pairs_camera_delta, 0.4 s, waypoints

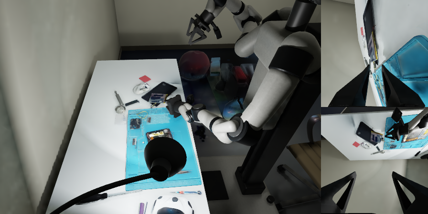R 135 -318 964, -58 61 54, 1 67 -74, 89. L 35 -17 1104, -55 -16 82, 26 90 35, 30. Camera 762, 0 -74 -67

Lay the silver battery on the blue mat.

L: position x=-10 y=-3 z=+22 rotation rx=+0.3 ry=+0.0 rz=+0.2 grip=+1
